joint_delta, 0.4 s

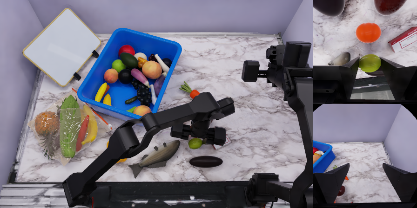R joints -2 70 74 -44 0 1, 354 -314 281, 77 -3 -63, -4 -100 0, 86. L joints -64 135 122 -80 4 -53, 184 -104 53, -9 1 -100, -18 -98 0, 43. Camera -165 41 948, 49 0 -87, 1 -100 0

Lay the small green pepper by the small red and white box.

L499506441570504501457
